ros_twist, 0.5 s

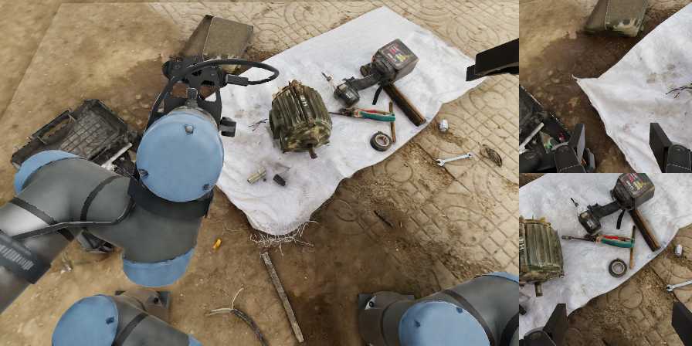R 378 -360 440, 50 2 -86, 1 -100 -2, 88. L 383 135 322, 68 20 -70, 3 -97 -25, 58. Camera 66 -2 746, 42 2 -91, 2 -100 -1

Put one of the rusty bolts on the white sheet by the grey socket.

right_twist: {linear: {x: 0.000, y: 0.000, z: 0.000}, angular: {x: 0.00, y: 0.00, z: 0.00}}
right_gripper: {position: 0.088}
left_twist: {linear: {x: 0.006, y: -0.257, z: -0.131}, angular: {x: 0.28, y: -0.27, z: 0.03}}
left_gripper: {position: 0.038}
